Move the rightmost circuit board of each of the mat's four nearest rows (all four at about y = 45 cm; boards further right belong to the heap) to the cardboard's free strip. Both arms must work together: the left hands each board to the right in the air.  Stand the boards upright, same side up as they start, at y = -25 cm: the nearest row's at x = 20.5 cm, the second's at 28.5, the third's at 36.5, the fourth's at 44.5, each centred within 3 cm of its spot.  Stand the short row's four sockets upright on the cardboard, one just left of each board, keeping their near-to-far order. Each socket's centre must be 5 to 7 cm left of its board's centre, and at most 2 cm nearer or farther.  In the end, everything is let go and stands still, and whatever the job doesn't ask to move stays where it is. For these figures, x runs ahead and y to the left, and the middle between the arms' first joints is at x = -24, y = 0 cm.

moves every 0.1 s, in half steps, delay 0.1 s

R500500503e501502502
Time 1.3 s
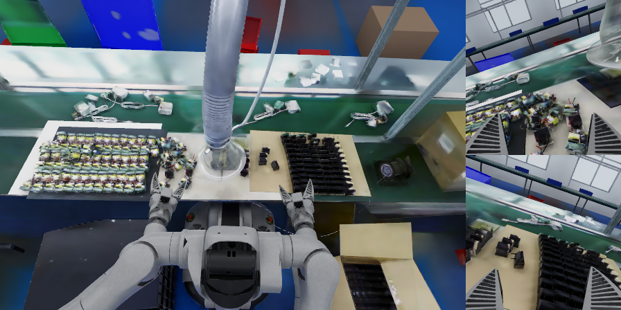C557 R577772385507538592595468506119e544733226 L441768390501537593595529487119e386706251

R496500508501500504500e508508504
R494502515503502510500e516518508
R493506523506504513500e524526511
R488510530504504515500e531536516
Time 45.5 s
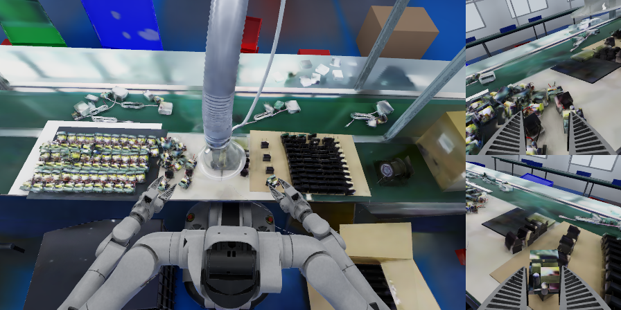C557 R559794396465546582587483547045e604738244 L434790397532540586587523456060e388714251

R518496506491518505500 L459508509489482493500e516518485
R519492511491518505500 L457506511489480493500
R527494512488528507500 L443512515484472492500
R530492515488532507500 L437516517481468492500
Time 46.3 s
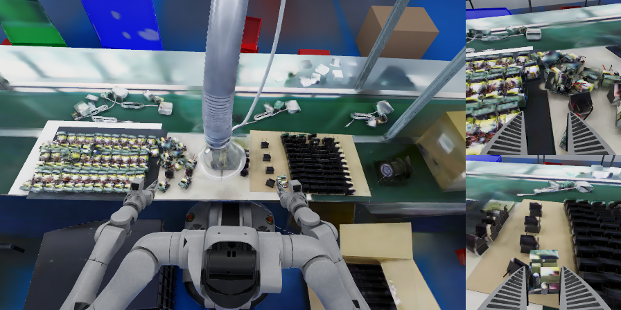C557 R570796398495562578600498508045e591755253 L409797402501560580600505495057e390723254

R514524517495520504500e468530530 L454506519488476494500
R513530510495516504500e485514517 L460506517489480496500
R507524509498508501500 L471504512492486496500
R502518509 L477502510496488498500
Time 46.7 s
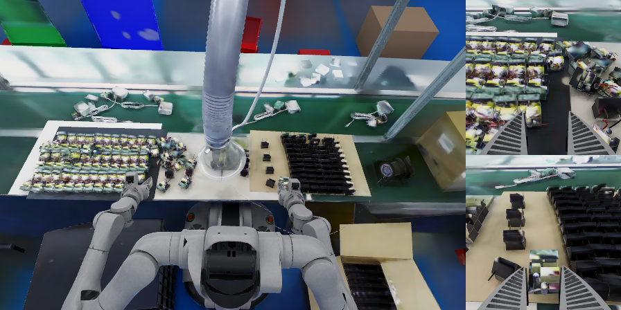C557 R572802399502565576600500497045e585761258 L402798405493567574600501509057e390731260

R505516506 L481504508496490498500
R501514502 L485506504496494498500
R501512502 L487504503496494498500
R501510502 L491504502496494498500
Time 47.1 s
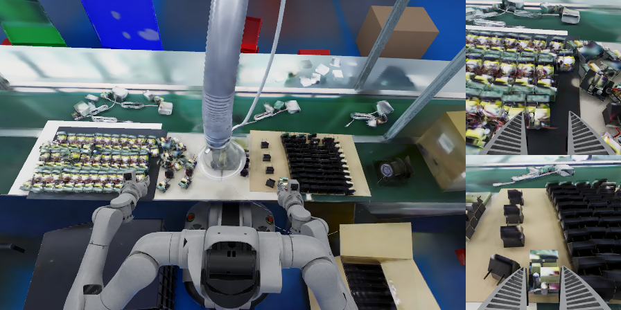C557 R572805400502565576600500497045e585760257 L399799406490569572599500514057e390733264

R501510502 L491502505
R501508502 L492504503497496500500
R501508502 L493506501496496498500
R501506502 L494504502
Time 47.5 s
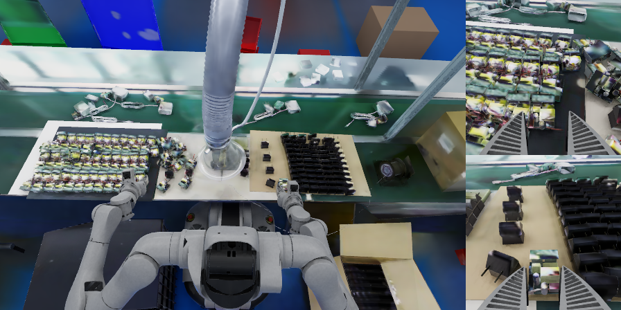C557 R572807400502565576600500497045e585760257 L397799406488570571599500517057e390735265

L494502499
hold
hold
hold
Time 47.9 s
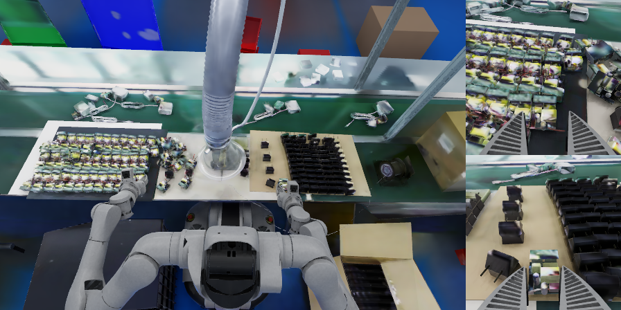C557 R572808400502564577600500497045e585760256 L397799407488570570598500517057e390735266

hold
R501500502500500500514 L497520500
R501500502500500500509 L496536501
R500472490500500500505 L492534503
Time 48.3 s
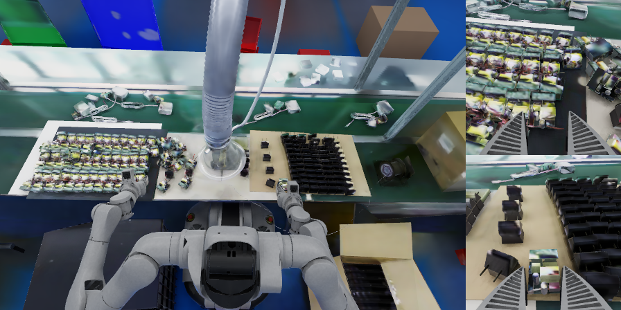C557 R572808400502564576600500497054e585760256 L397803406489571570599500517057e390735266

R498442481 L494524505
R496456482 L494512505
R496456482 L493504508
R497442477 L494500512
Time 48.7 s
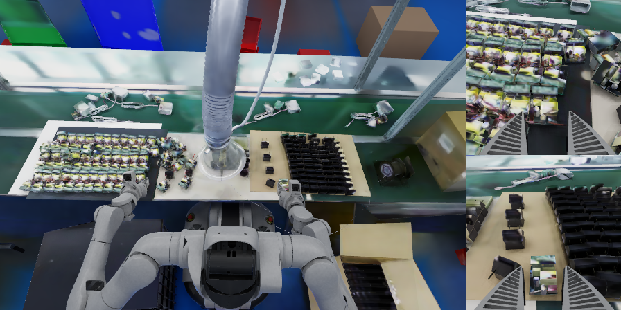C557 R573799397503565576600500497054e585760256 L396807407489571569599499517057e390735267

R495452484e520494502 L494498512
R496478498e536484497 L496496514
R501494502 L496496514
L502496509501498502495
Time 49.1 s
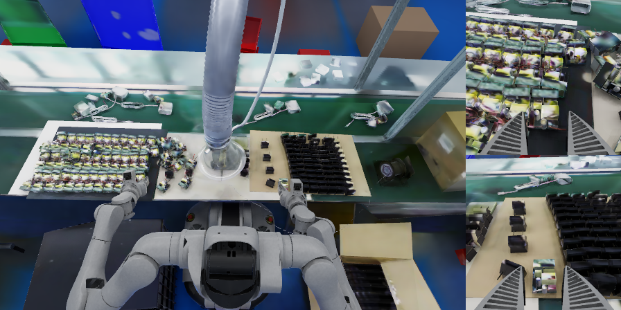C557 R572793395503564576600500497054e587759257 L396807409488571570599499517057e390736268

L510500503500498500495
Re521488494 L521500504500500500492
Re523486494 L525498506500500500494
L511498517
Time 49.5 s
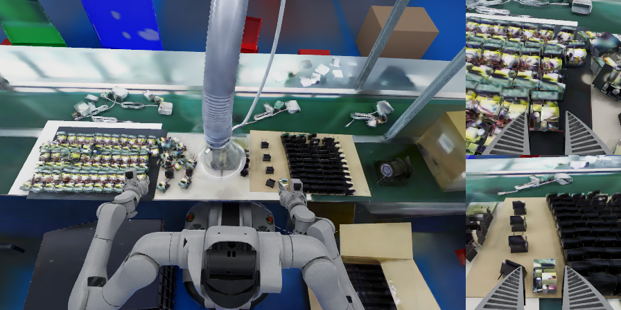C557 R572793395502564577600500497054e589758257 L398807409487571569598500518047e390737270

L494496528
L492498519500500500495
L499498508500500500495
L501500502500500500490
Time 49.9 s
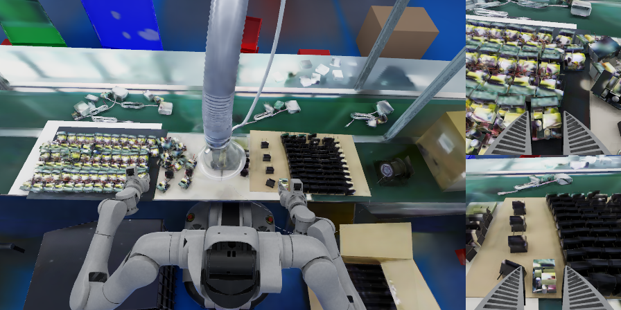C557 R572793395502564576600500497054e590758257 L398806413487571570598500518043e390738273

L500500500500500500495
L500500500500500500495
L502486499500500500495
L503472495500500500505
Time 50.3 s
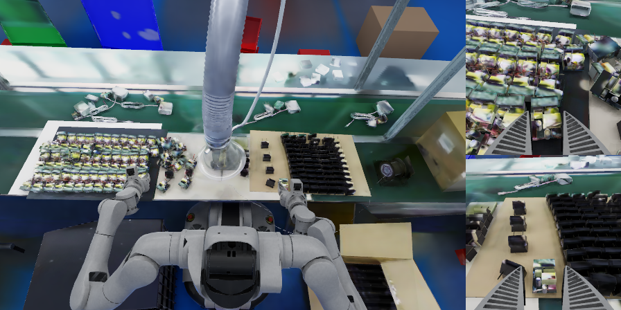C557 R572793395502564577600500497054e590758257 L398806413487571569598500518043e390738273

L505464496
Re509492495 L506468498
Re511492494 L504472499
L504476499
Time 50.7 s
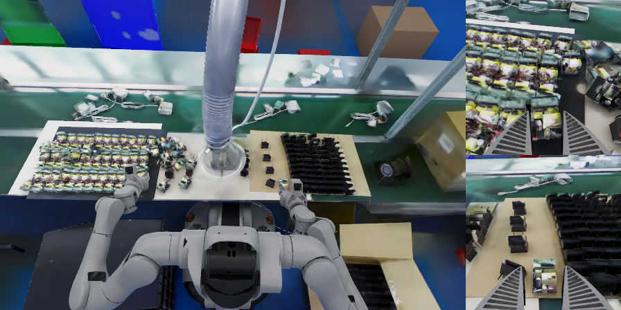C557 R572793395502564577600500497054e591757257 L399800412487571569598500518043e389737273

L503480500
L503484500e492484499
L503484500e489482499
L500486500
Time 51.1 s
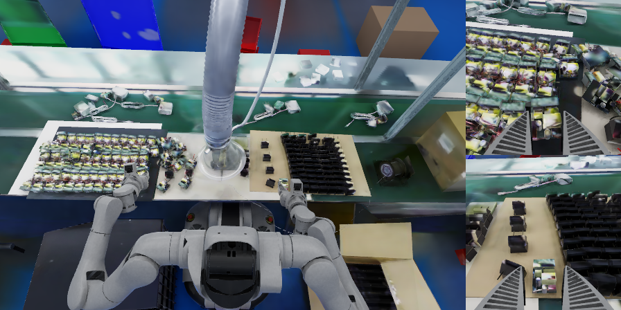C557 R572793395502564577600500497054e592757257 L399797411487571569598500518043e388736273

L500486500
L502486499
L502490499
hold
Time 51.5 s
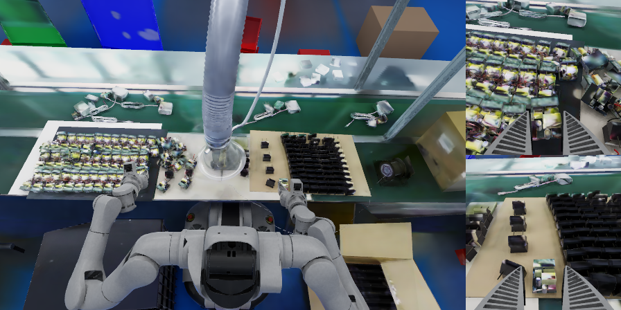C557 R572793395502564577600500497054e592756256 L399795411487571570598500518043e388735273

hold
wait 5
R493498498505488496500 L523496494505512503500
R485496497509476493500 L547490488512524509500
R479502489513470490500 L559490481515530509500
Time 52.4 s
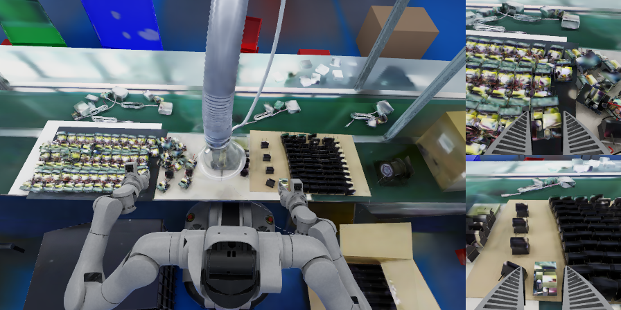C557 R571792395499562579600498502054e595753254 L402793411490568572599502512043e388734270

R476504486513468490500 L564490478515532509500
R475508481510468490505 L563490476513532510500
R476506483510468490505 L563490476513532510500
R476504486511468489505 L564488478516534510500
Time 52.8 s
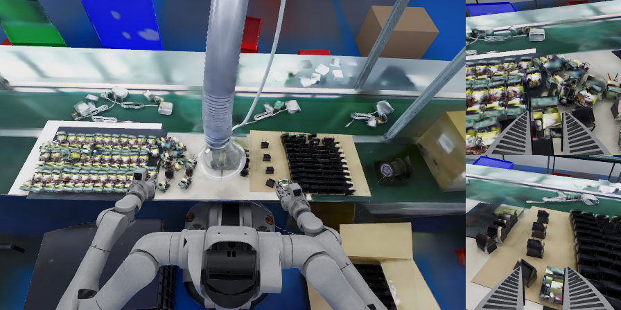C557 R567791394485554583597490524057e603739244 L415790408503560580599509490043e388726260

R479504486513468490500 L568488477516534510500
R477502487513468490500 L570492475515534509500
R479502489511468489500 L571492477514534512500
R479502489513468487505 L568494477516532513500
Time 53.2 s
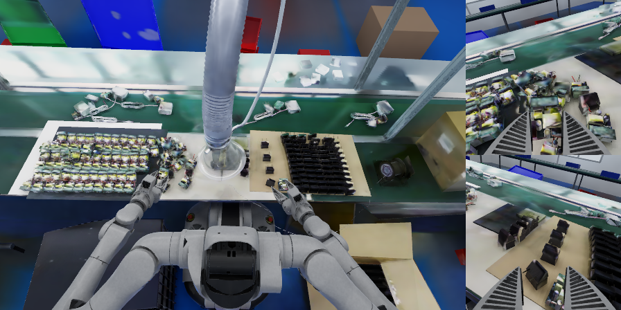C557 R562790392468547582586479546060e609729242 L431787403521550584591521465043e387716254

R479500489513468487505 L571496477516532513500
R477500490513470487500 L569498478514532512500
R477498490513470487500 L572498479516532513500
R485500494508480491500e499508506 L544498485509520508500
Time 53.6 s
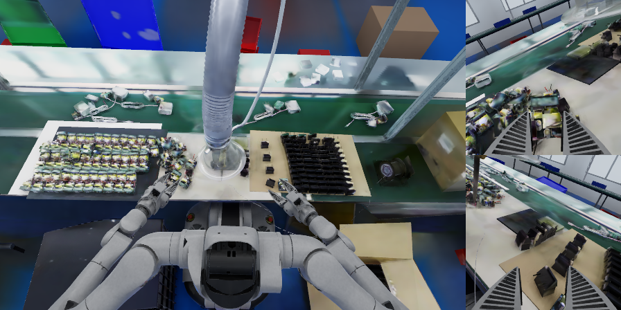C557 R558790391456543579574468559064e612727243 L443786399533544583581532451043e386713255

R488500494508482491500e499510506 L544500485507520509500e501508502
R482494496511476489500 L560502483513526513500e501512507
R486496498510482490500 L545498490512518509500
R486496498510482490500 L545498490510518510500
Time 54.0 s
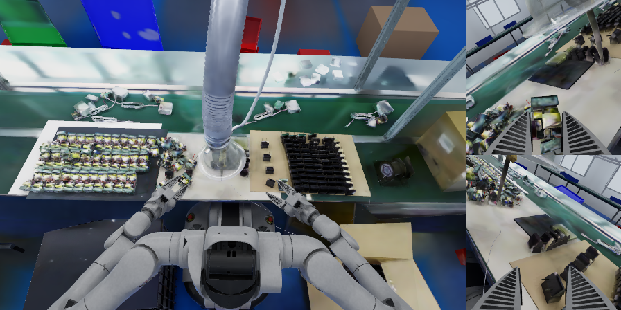C557 R555790389448542574562460567064e614727245 L454787396543542580570541441043e385713257

R481496495513476487500 L562502484514524514500
R485496497510482490500 L551502488511520511500
R486494498510482490500e504508515 L551502488511520511500
R481494495513478487500e508508519 L563504483514524514500e494514525
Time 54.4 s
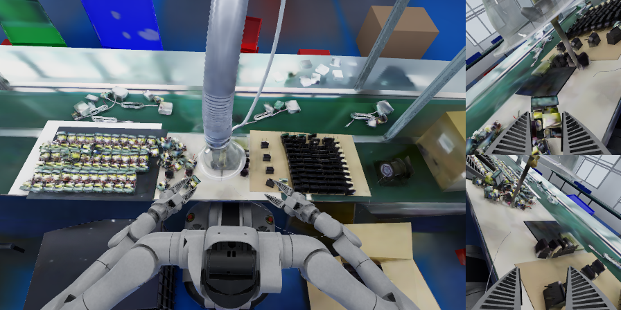C557 R551790387440541569548450572064e616727249 L465788392551540576556552436043e383714261

R486494498511482489500 L553502486511520511500e496514518
R485496497510482487500 L551502490511520511500
R482496496513478484500 L566506486511524514500
R485496497511482489500 L555502489510520513500
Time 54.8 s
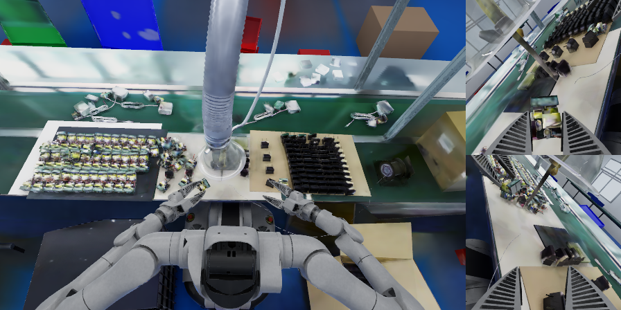C557 R548789386435541564536442573064e618727252 L476789389558539572543560433043e382715266

R483496495511482489500 L553500493511520514500
R479498493512478486500 L565502489512524516500
R482498496510480487500 L555500492511520511500
R483498498510482487500 L554498498511520511500
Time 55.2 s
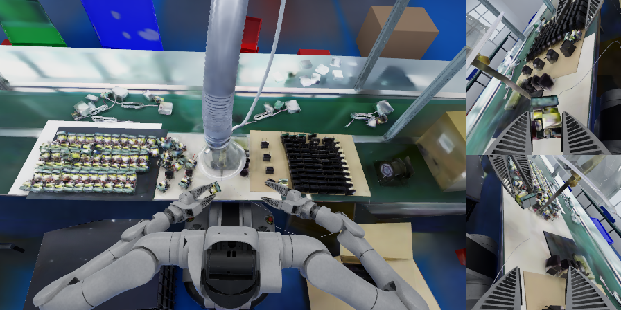C557 R545788385431542558521434573064e620727256 L488790386564540565527568432043e380716275

R479498496512480486500 L566500499511522514500
R480498498511482489500 L558496503511520514500
R477500500511482489500 L559492510511520514500
R473502501510482487500 L566494509508520514500
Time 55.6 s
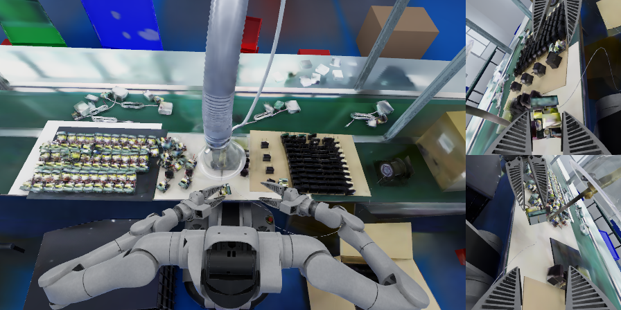C557 R541788384427544552506428569064e623727261 L500792384570543558512573432043e379718287

R471500502510482487500 L560486519510516513500
R478500502508488491500 L539482523511510507500e513540526
R474502505505492496500 L533482522508506504500e515544509
R471506508 L534492511
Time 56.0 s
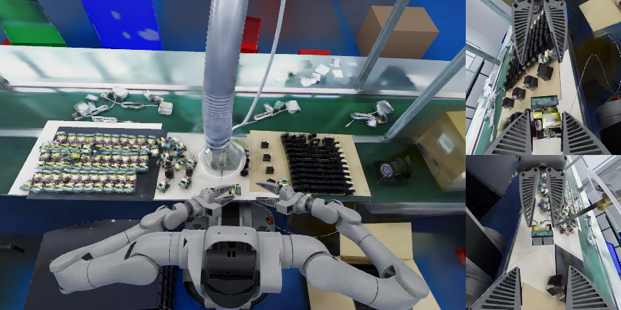C557 R535789384425546547495425566064e625727267 L512792384572546552499575434043e381725296

R477506513e497518515 L530488515
R481506512e492522506 L523490513
R487500516505500496500 L519492511
R490502513 L516494508
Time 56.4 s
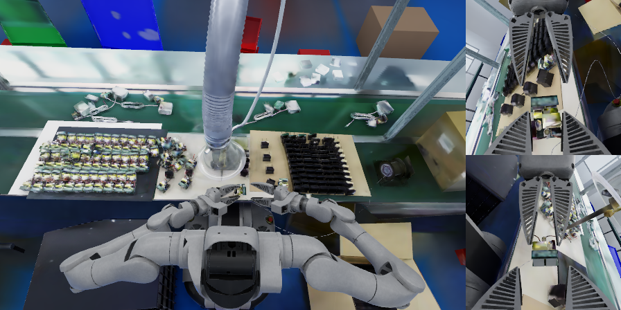C557 R531790385425546546494424565064e625728270 L517791385572546552499576434043e383732298

R492504509 L513494507
R493504508 L512494506
R493502508e490520500 L511496504504502502500
R493502508e489524499 L511496504
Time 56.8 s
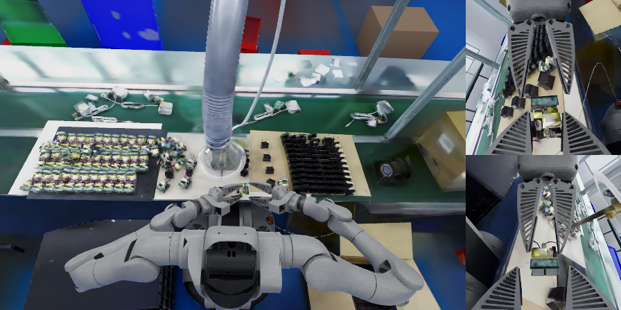C557 R528791385425547546493424565064e625730271 L519791386572545552499576435043e385735299

R494500512 L509498505
R497502510502500499495 L504498505
R501500507502500499495 L501498504
R502500506502500499490
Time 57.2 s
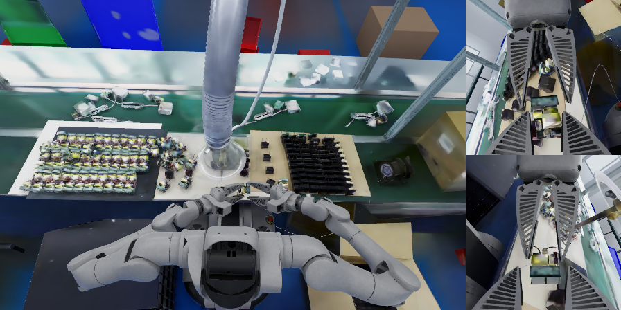C557 R527791386425547546493424565059e624732271 L521791386573545552498576436043e385736299

R502500503502500499490
R501502502502500499490
R501502502502500499490
R500500500500500497490
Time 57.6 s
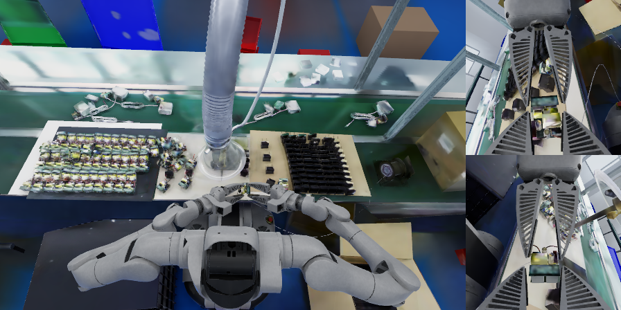C557 R528791387425546547493424564045e624732271 L521791386572545552498577436043e386736299

R500502500499500498490
R500502500500500500495
R500502500500500500495
R500500500500500500495
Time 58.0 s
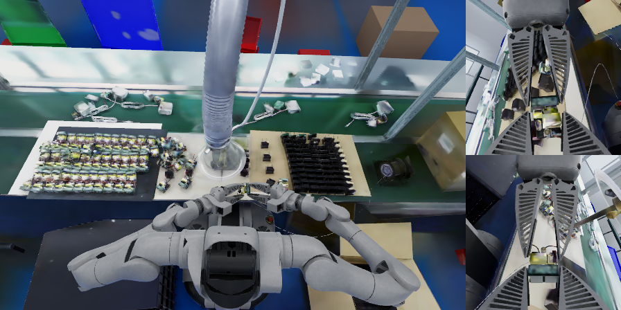C557 R528791387425547547493424564042e624732271 L521791386572545552498577436043e386737299

R500500500500500500505
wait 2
L500500500500500500520
L500500500500500500520
L500500500500500500513
